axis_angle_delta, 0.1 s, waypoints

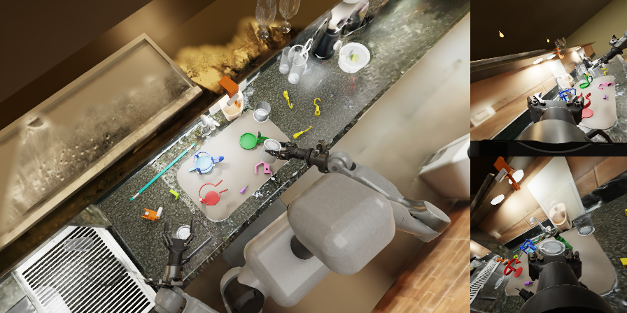R 341 -234 124, 79 45 -41, 18 -82 -54, 75. L 317 254 214, 74 -67 -5, -62 -65 -45, 89. Camera 132 133 1272, 23 -18 -96, -62 -79 0

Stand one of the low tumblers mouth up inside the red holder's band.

right position: 0.6 1.1 0.8; rotation: 0.89 0.46 -0.03 4.6; gripper: 3.5
left position: 0.3 -2.8 0.0; rotation: 0.34 -0.66 -0.67 3.0
